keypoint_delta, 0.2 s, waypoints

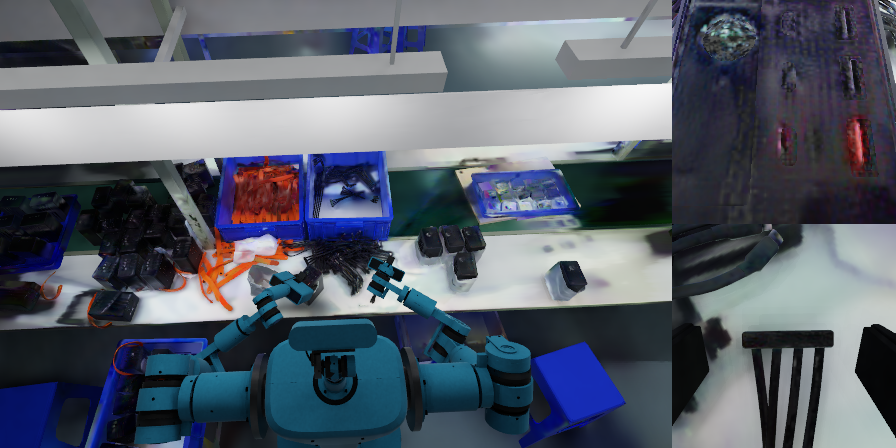R 190 1426 743, 12 87 47, 89 12 -44, 66. L -138 1346 645, 41 74 54, 79 0 -61, 72. Camera 1470, -1 83 56, 100 2 0

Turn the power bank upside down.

R501501501495500501504501498 L487523483515474520515474520
